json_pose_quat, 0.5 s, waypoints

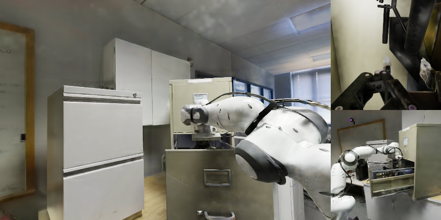R 618 -155 268, -1 0 -100, 70 72 -1, 51. Camera 46 515 552, 80 -60 3, -60 -80 -3
{"arm": {"position": [0.618, -0.155, 0.268], "rotation": [0.002, -0.376, -0.927, 0.003], "gripper": 0.051}}

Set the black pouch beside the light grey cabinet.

{"arm": {"position": [0.622, -0.151, 0.249], "rotation": [0.005, -0.375, -0.927, -0.002]}}
